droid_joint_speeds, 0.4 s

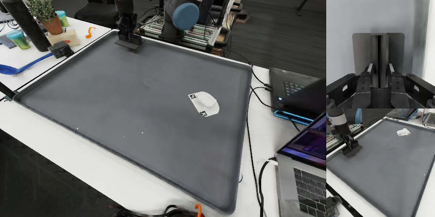R joints -232 -110 147 -127 -90 40, 269 -130 77, 0 -1 -100, -100 4 0, 25. Camera 836 313 412, -54 -24 -81, -42 91 2

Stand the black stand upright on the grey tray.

[-0.31, 0.46, -0.09, -0.37, 0.00, -0.39, 1.00]
